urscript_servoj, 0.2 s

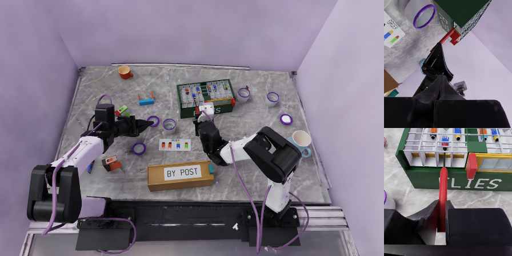R joints 44 108 43 49 34 8, 390 -46 93, 96 17 -23, 18 -98 2, 12. L joints -4 77 38 -3 33 -98, 332 159 161, 59 -59 -55, 71 6 70, 0. Camera -164 16 965, 51 -3 -86, -1 -100 2
servoj([0.7694, 1.8881, 0.7499, 0.8541, 0.5855, 0.1331]) # right
rq_move(221) # right
servoj([-0.0736, 1.3398, 0.6717, -0.0479, 0.5721, -1.7067]) # left
rq_move(255) # left

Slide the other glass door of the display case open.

servoj([0.7755, 1.8756, 0.7241, 0.8598, 0.5930, 0.1344]) # right
rq_move(255) # right
